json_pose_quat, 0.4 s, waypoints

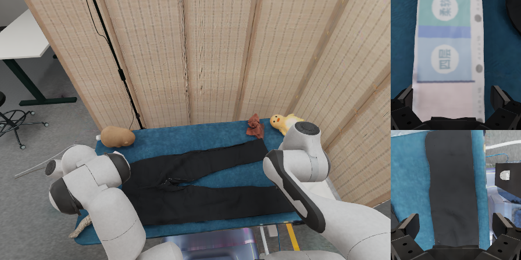R 330 -258 307, -1 0 -100, -100 2 1, 85. L 481 657 36, 30 -19 -94, -50 -87 1, 85. Camera -40 70 1098, 63 1 -78, -1 -100 -3
{"right": {"position": [0.330, -0.258, 0.307], "rotation": [0.006, 0.700, -0.714, -0.004], "gripper": 0.085}, "left": {"position": [0.481, 0.657, 0.036], "rotation": [0.053, 0.951, -0.251, 0.172], "gripper": 0.085}}

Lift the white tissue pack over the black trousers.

{"left": {"position": [0.484, 0.662, 0.023], "rotation": [0.043, 0.952, -0.252, 0.166]}}
